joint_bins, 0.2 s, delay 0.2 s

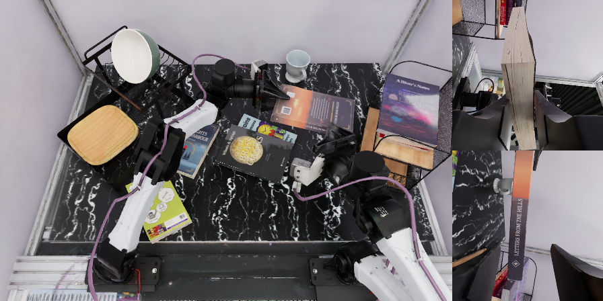R joints 20 35 35 -15 -3 -85, 273 -230 272, 89 38 -26, 27 2 96, 60. L joints -31 146 117 31 65 -104, 424 -141 230, -10 -99 2, 19 0 98, 22. Camera -172 10 975, 50 1 -86, 1 -100 -1

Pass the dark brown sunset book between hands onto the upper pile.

127 129 128 129 127 128 178 128 128 128 128 128 128 0
